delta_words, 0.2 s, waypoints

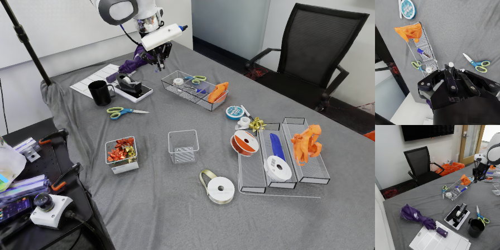R -129 405 808, 10 98 18, -87 18 -47, 14. Camera 615, -4 67 74, 100 5 0

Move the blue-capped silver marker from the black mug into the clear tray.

R right 40 down 7 away 11 tipaway 4 ccw 3 close 14
